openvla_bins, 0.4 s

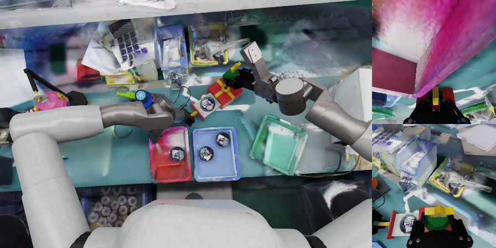R 172 -179 746, -44 -41 80, 80 -59 14, 50. L 20 -33 855, 36 0 93, -61 -76 23, 12. Camera 855, -4 -27 -96

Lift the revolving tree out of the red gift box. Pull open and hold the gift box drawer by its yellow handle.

124 129 129 127 130 128 26 128 128 128 129 128 128 0
